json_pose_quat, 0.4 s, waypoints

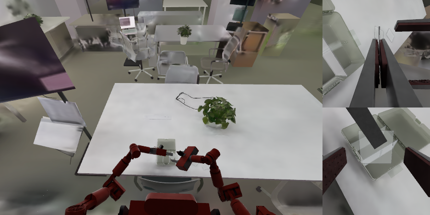R 443 -58 146, 42 54 -73, 82 -56 6, 68. L 466 -26 132, 13 -84 -53, -43 -53 73, 1. Camera -63 16 1156, 71 3 -71, 3 -100 -1
{"right": {"position": [0.443, -0.058, 0.146], "rotation": [0.148, -0.817, -0.444, -0.338], "gripper": 0.068}, "left": {"position": [0.466, -0.026, 0.132], "rotation": [0.456, 0.859, -0.164, 0.164], "gripper": 0.001}}

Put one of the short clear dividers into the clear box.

{"right": {"position": [0.443, -0.060, 0.150], "gripper": 0.067}, "left": {"rotation": [0.454, 0.861, -0.161, 0.164], "gripper": 0.000}}
